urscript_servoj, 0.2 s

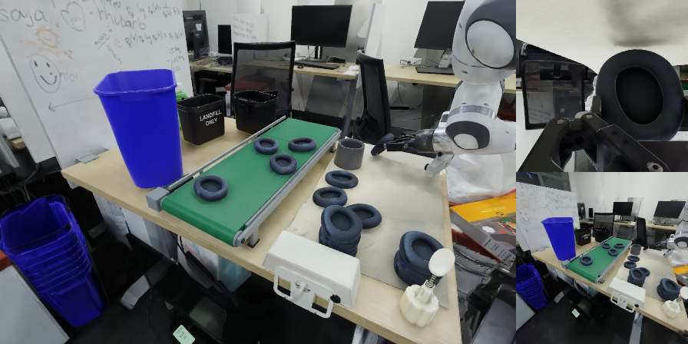R joints 3 58 -44 -109 140 111 -135, 650 -352 68, 91 8 -40, -8 100 0, 76. Camera 180 481 465, 72 -45 -53, -53 -85 0
servoj([0.0508, 1.0067, -0.7681, -1.9075, 2.4499, 1.9308, -2.3640])
rq_move(37)

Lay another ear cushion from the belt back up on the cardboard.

servoj([0.0508, 1.0056, -0.7681, -1.9088, 2.4499, 1.9308, -2.3640])
rq_move(96)
